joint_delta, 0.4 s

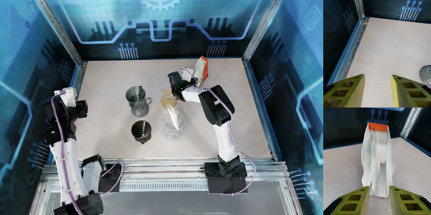R joints 29 126 79 6 61 24, 512 -187 100, 74 -58 -33, -55 -81 20, 25. L joints 22 43 52 -43 10 6, 249 372 268, 81 15 -57, 17 -98 0, 35. Camera -157 -12 941, 49 2 -87, -1 -100 -2

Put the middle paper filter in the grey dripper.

R478541528520495465483 L500500500500500500501
